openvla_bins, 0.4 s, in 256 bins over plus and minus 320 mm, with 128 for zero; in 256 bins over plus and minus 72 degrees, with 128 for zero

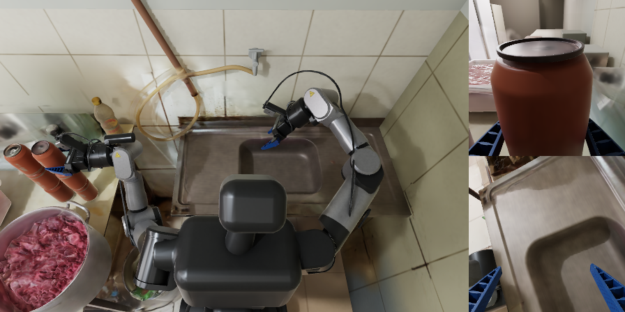R 133 -66 1092, -57 44 69, 33 -65 69, 100. L -644 14 965, -100 8 5, -4 -83 55, 72. Camera 1264, 0 -55 -84

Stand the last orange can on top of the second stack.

128 128 128 128 128 128 255 128 129 130 128 128 128 127
